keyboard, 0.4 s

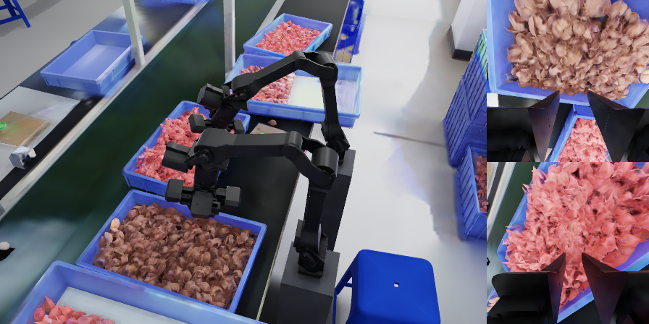R -124 863 1043, -48 86 16, 84 40 36, 20. L -116 821 691, -15 99 5, -99 -15 5, 43. Camera 968, -1 68 73, 100 1 0

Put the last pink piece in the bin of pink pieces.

R> f3 q1 z22 L> x1
